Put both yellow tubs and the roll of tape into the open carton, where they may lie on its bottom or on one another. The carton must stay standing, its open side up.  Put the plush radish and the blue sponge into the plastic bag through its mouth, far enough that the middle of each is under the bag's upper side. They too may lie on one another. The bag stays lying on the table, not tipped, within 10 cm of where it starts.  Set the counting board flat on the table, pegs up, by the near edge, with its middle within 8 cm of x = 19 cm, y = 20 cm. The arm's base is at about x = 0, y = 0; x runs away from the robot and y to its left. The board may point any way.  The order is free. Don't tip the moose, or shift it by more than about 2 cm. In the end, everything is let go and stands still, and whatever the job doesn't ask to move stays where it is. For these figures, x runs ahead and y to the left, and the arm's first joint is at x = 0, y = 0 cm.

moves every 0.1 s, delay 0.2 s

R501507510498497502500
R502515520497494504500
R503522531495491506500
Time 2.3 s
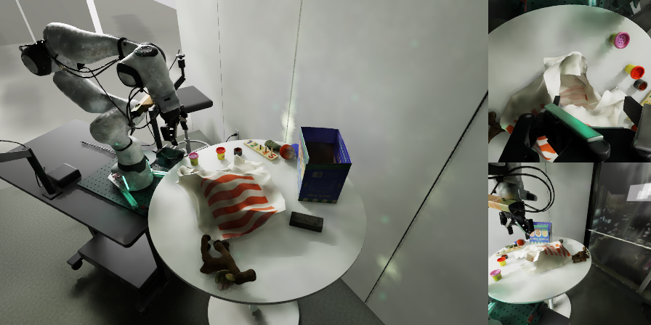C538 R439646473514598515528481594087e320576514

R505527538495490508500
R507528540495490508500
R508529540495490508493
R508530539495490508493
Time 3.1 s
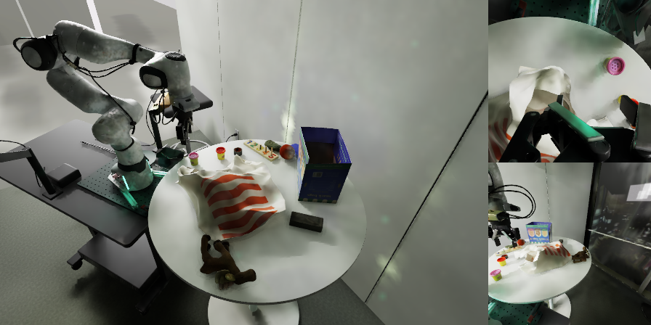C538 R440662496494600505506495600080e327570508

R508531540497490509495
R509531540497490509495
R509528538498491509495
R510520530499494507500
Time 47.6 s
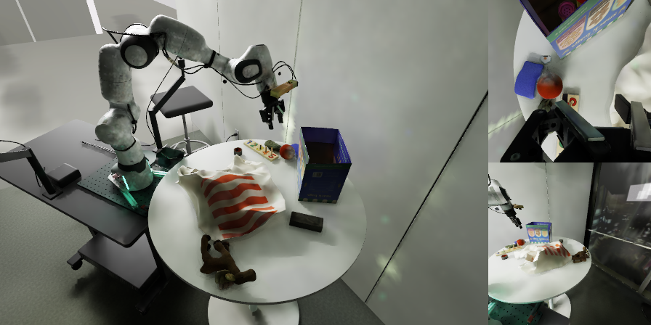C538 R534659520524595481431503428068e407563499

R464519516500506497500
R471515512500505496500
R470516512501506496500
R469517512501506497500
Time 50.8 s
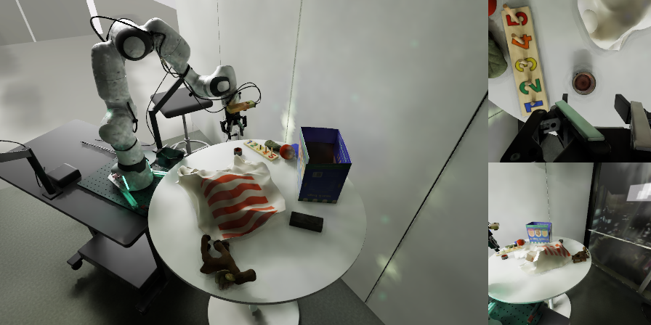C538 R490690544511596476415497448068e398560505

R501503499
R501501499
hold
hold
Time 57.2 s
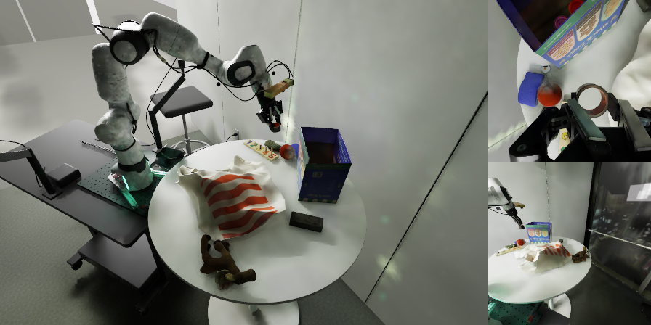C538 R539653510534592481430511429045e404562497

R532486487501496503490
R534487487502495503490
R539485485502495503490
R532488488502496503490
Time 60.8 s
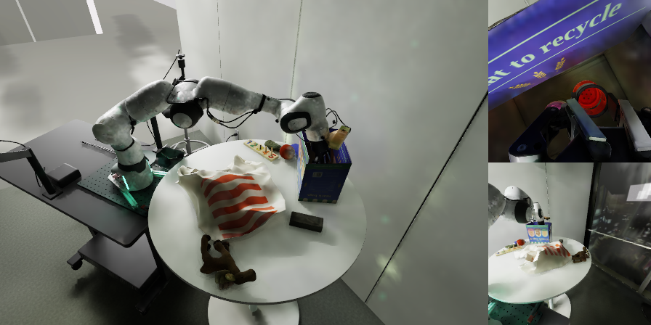C538 R587688471527595486444504417045e449612484

R504504503504499499490
R504504503504499499490
R504505503504499499490
R504505503504499500490
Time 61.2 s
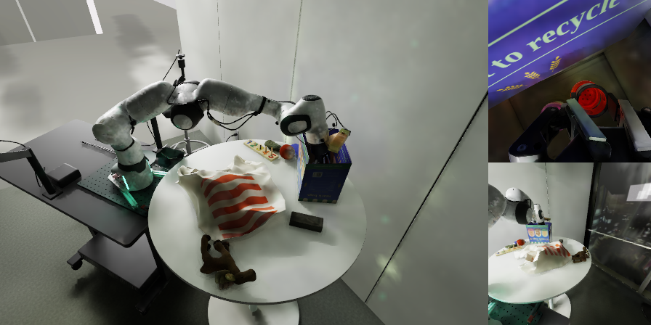C538 R586690471526596487444504417045e449613483

R504503503504499499490
R504500504504498499490e501507495
R505498504504498499490
R505497504504498499490
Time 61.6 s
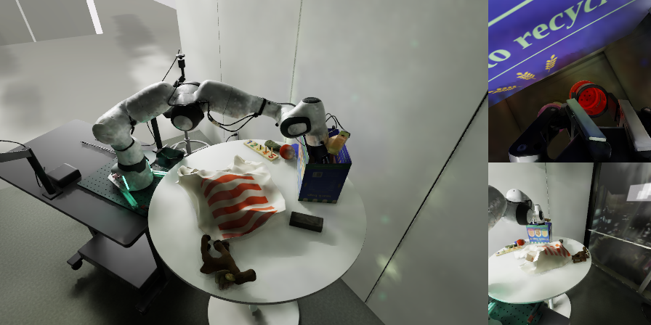C538 R586692470526596487444504417045e449614483

R504496503503499499516
R504497503502499499516
R502498503502499500516
R501500502501499500511
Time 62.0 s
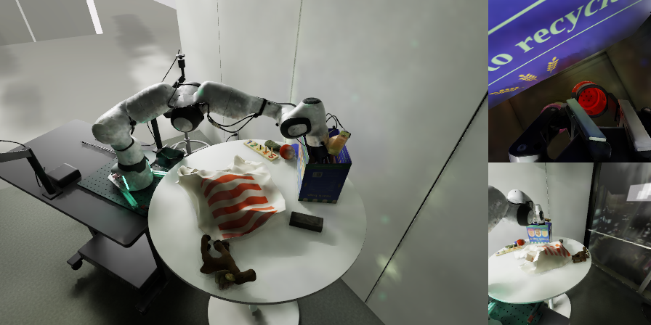C538 R587691471527596489444506417050e449614482

hold
hold
hold
hold
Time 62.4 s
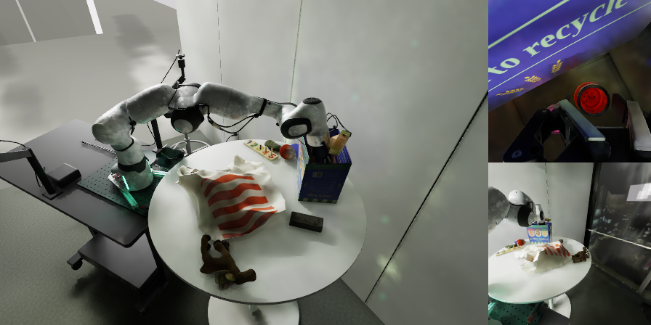C538 R588692471527596491445508417061e449615482

hold
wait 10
R501485503499500499500
R503472506499499498500
R505451511499498497500
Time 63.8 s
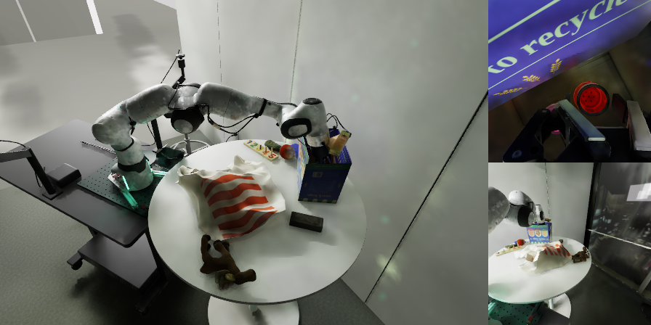C538 R588690471527596490445507417061e449614482

R505435514498498496500
R504426516498498495500
R502423516497498495500
R494430523496501496500
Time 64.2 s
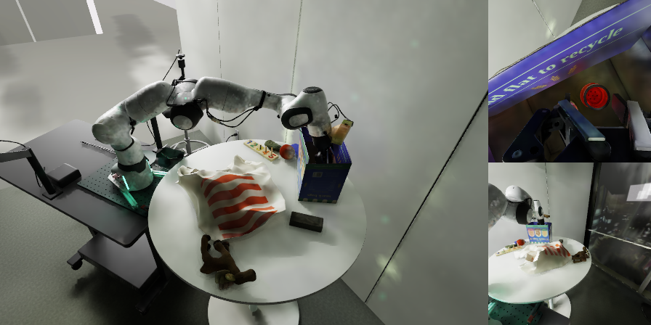C538 R590672475533594490447509415061e447608484

R486437529494505497500
R479456535494507498500
R472472538494508499500
R468484537494509500500
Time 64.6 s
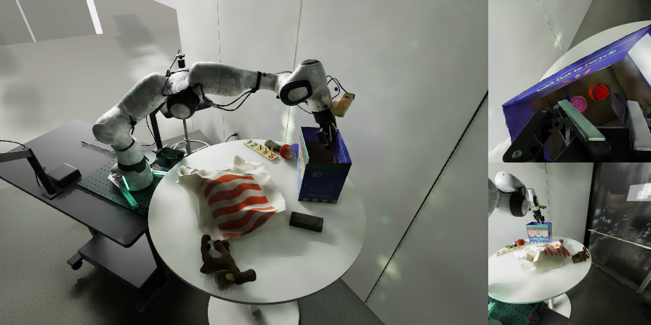C538 R589652485537592485447508416061e444599489

R472494523495508501500
R472498522496507500506
R471500523496507499506
R469500529496508499500
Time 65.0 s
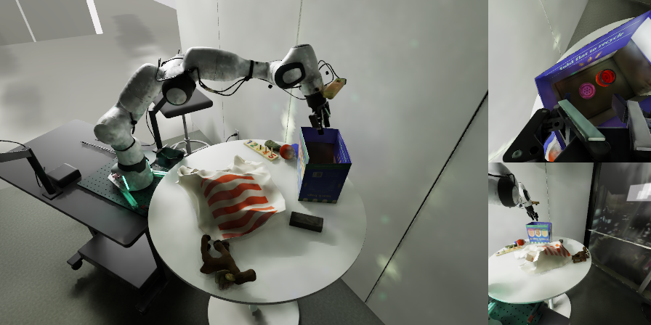C538 R584648495536591480443504418063e439591493

R475500523497507498500
R475502527497506498500
R475505527497506497500
R474507532497507497500
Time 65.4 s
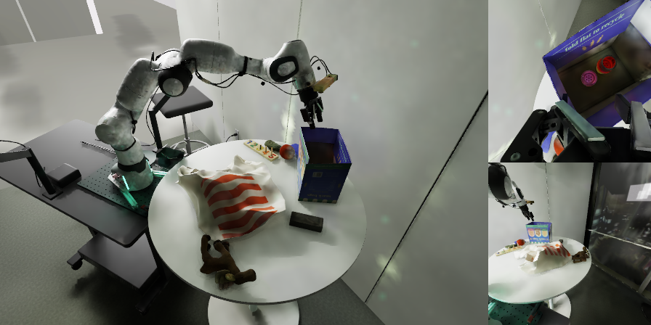C538 R577647506534590475439501421067e435585498

R479507525498506497500
R480509526498506497507
R480512527498506497507
R479516531497507496505
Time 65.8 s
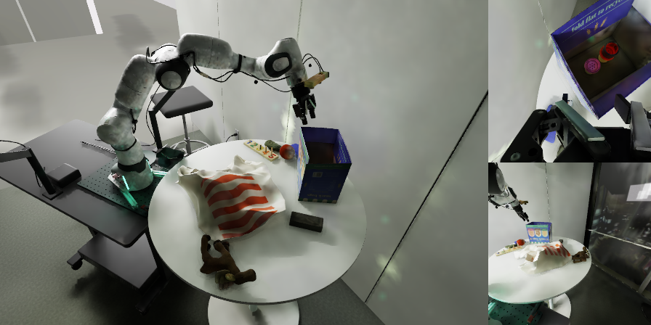C538 R572649515534590471436500423069e432582502

R483513524498505497500
R484516525498505497500
R485519525498506497500
R484523528498507496500
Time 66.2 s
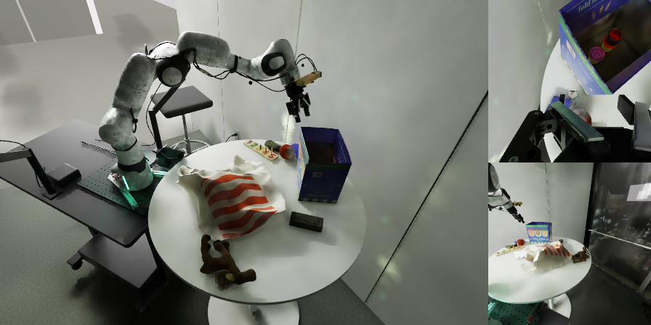C538 R568653525534588468434499425074e431581506

R487520522498506497500
R489524523498506497507
R492528523498506497507
R493533527498507497505
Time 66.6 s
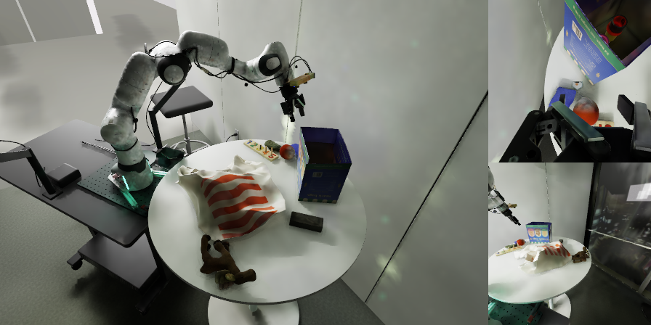C538 R564658534535587464431498428076e431582510

R495529521498506498500
R497531522498506497500
R500532522498506497500
R502535525498506496500
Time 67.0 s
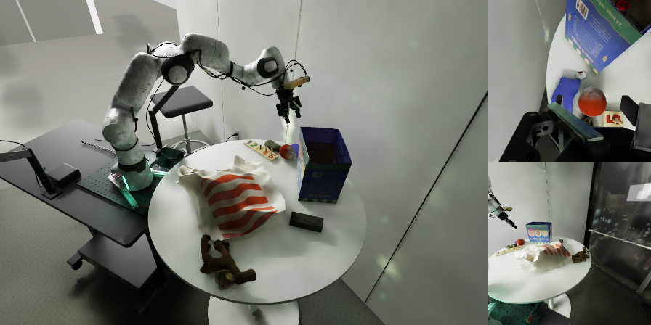C538 R561666542534585461428498431081e432585514

R504529520499505497500
R505532521499506497506
R507534521499506496506
R508537523498506496505
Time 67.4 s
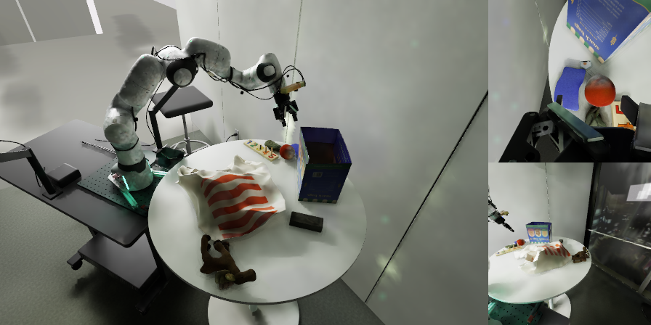C538 R559675549534584458425497434082e434589519

R507531519498505496500
R507529518499505496500
R508525515499505496500
R508522513499505497500
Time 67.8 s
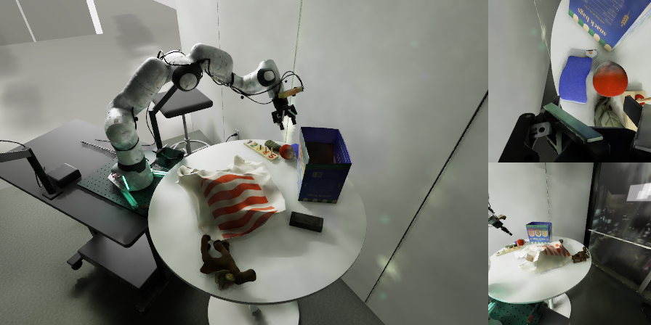C538 R559684555534583456423497436087e437596523

R508520512499504497500
R508518511499504497500
R507514507500503497500
R507512506500503497500
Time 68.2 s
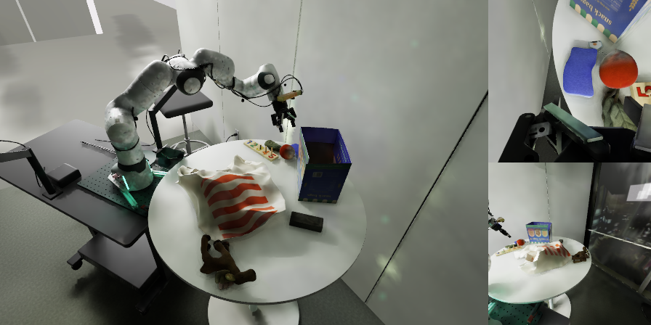C538 R559690559533582454421497439087e438601527

R506510505500503497500
R506510505500503497500
R505511506499503497500
R505512506499503497500
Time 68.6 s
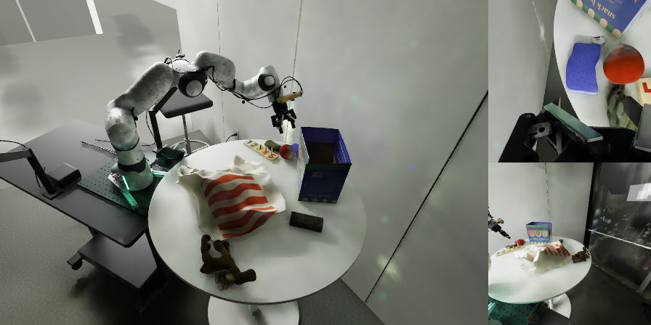C538 R560692560533582453420498439087e439604528

R505511505499502497500
R505508504500502497500
R505506502
R505504501
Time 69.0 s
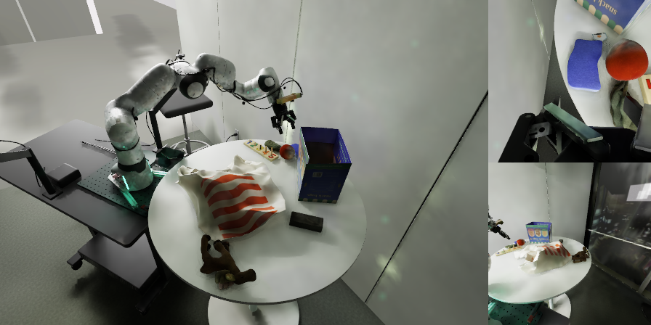C538 R560694562533581452420498440087e439606529

R504503500
R504504501
R503504501
R503503502
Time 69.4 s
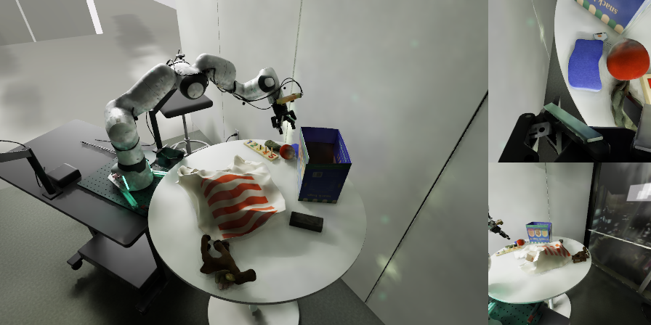C538 R560694562534581452419499441087e440607530

R502502502
R502500501
hold
hold
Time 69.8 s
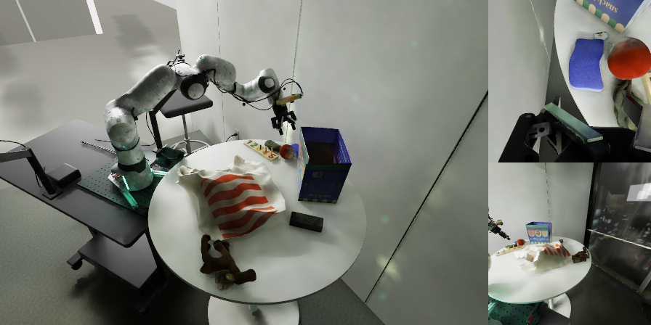C538 R561695562534581452419499442087e440608530

hold
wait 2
R504508496
R507515491
R511524486
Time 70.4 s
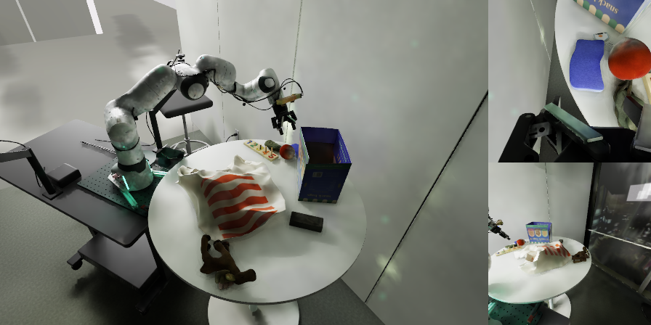C538 R561695562535580452419500442087e440609530

R512527484
R511522488
R510518490
R509514493
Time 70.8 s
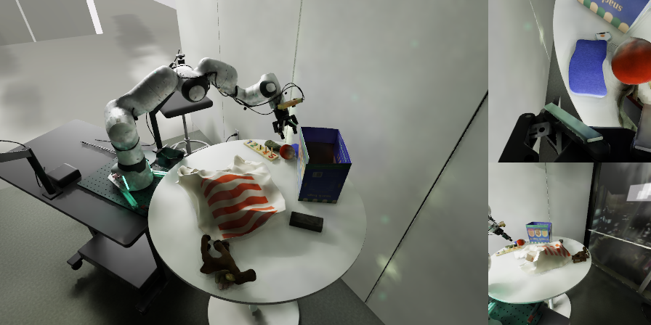C538 R563701557534580451419500442087e441611530

R508512494
R507509496
R506509496
R506508496
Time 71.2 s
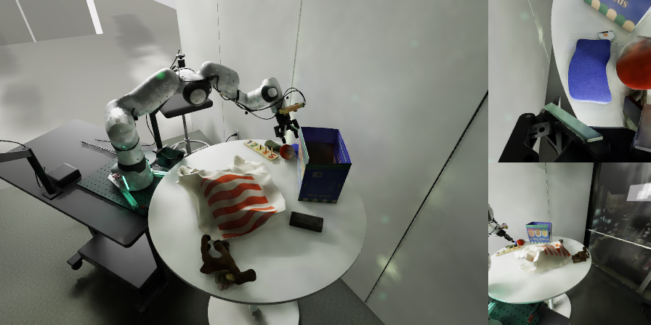C538 R565705555534580451419500442087e443614529

R506509496
R506508496
R506508496
R506508496
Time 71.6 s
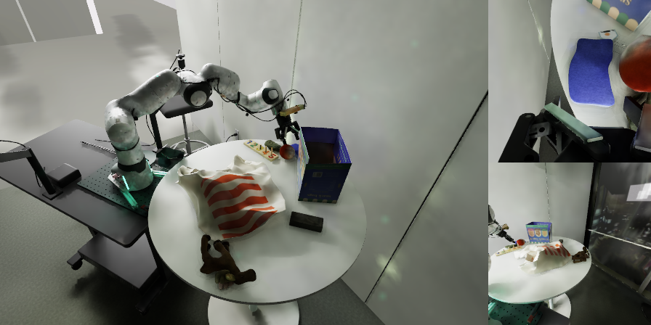C538 R566707554534580451418500442087e443616529

R505506497
R504504498
R503502499
R503501499
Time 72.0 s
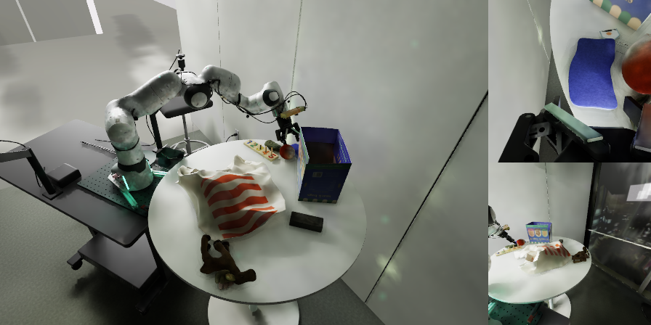C538 R567709554535580451418500442087e444617529

R502501499
hold
R500501500500499501460
R500501501500499501460
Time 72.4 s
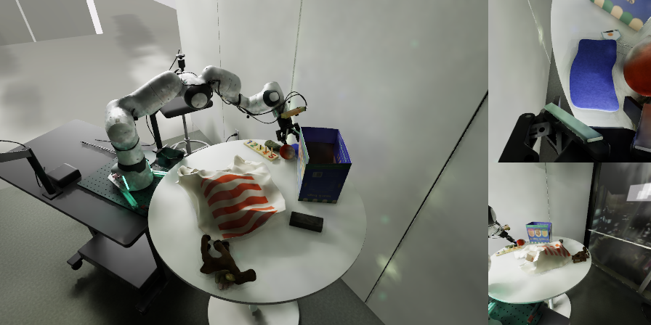C538 R567709553535580452419500442087e444618528

R499500502500500501460
R499500502501500501460
R499500501500500501460
R498500499500501501460
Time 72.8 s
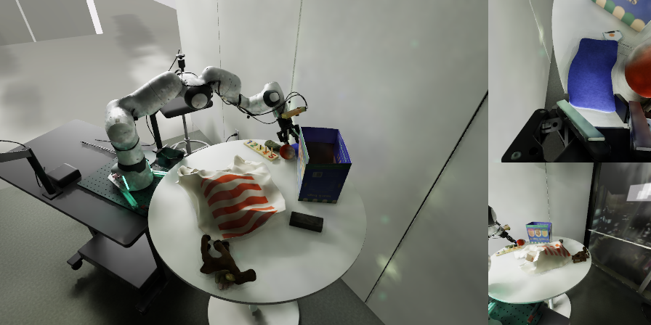C538 R568709553535581452419500441055e444618528

R498500499500501501460
R498500499500501500460
R498500499
R498500499
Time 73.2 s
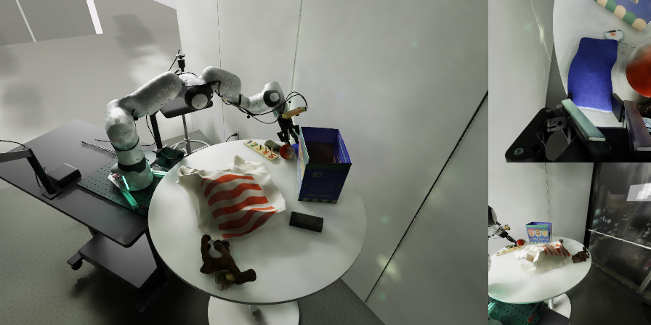C538 R568709553535581452419500441055e444618528

R498500499
R498500499
R498500499
R498500499
R498500499
R498500499
R498500499
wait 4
R504486501
R509472502500499501490
R506450500501497504490
R502432499503495507490
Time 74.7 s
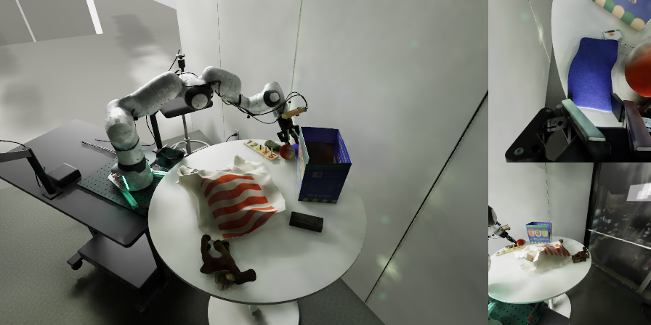C538 R568708553534580452419500442055e444617528

R483427492504493509490
R467428485504493509490
R447439477504493510490
R432449473504493510490
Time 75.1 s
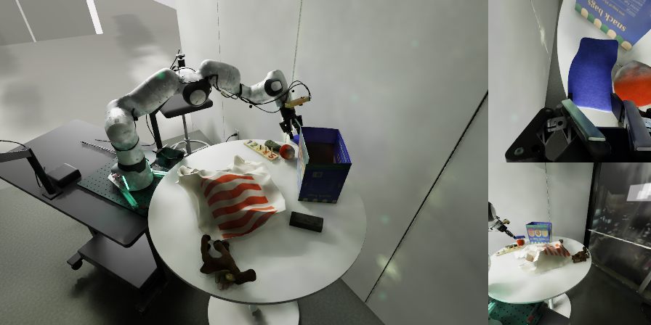C538 R568689552532583455421498439055e441607525

R442467478502494508490
R445476480502494506490
R450483482503494505490
R451485482504494505490
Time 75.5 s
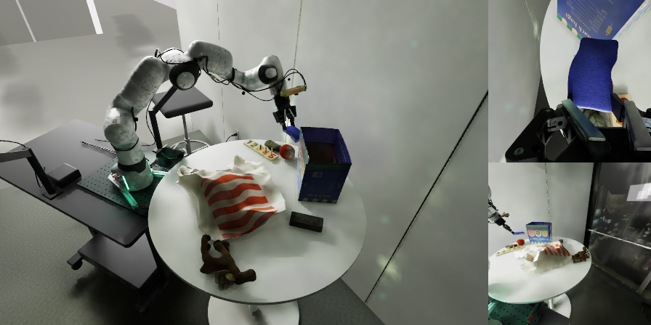C538 R554675546527586457422493438055e433588517

R461486485504495504490
R460484484504495503490
R459484484504495503490
R455484483504494503490
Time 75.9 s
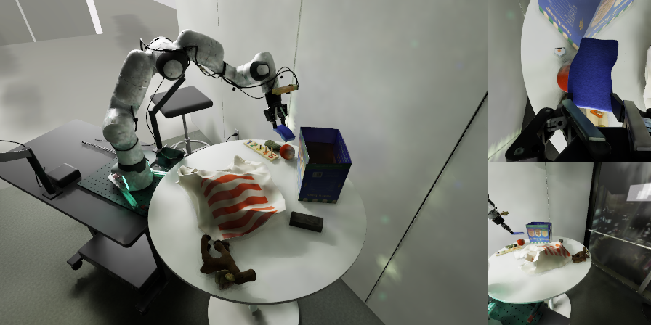C538 R541671541522588459424490436055e424576512

R462486486504495502490
R461486485504495502490
R459486484504495502490
R456486482505495503490
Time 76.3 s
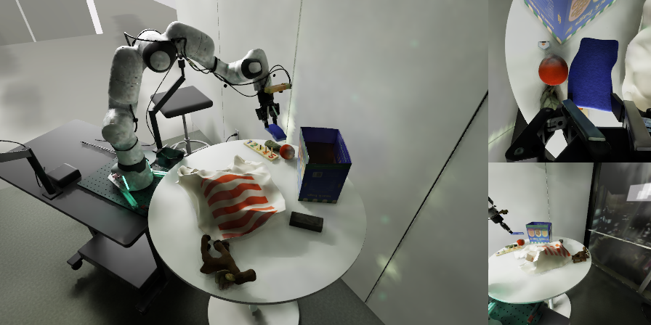C538 R531668537520590461425488435055e416569509

R464488485504495502490
R463488484504495502490
R461488484505495502490
R457489482505495502490
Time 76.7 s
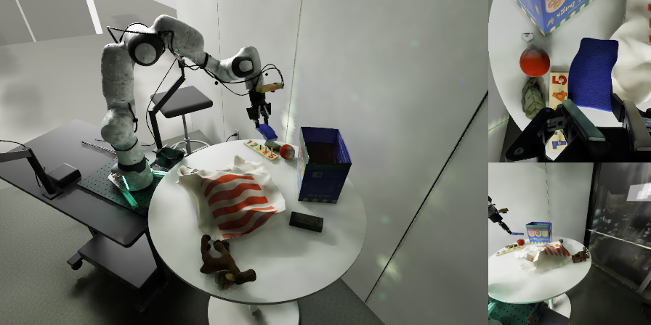C538 R518665531516591463426486434054e405563505

R465489485504496501490
R464489484504496501490
R462490484505496501490
R458491482505495502490
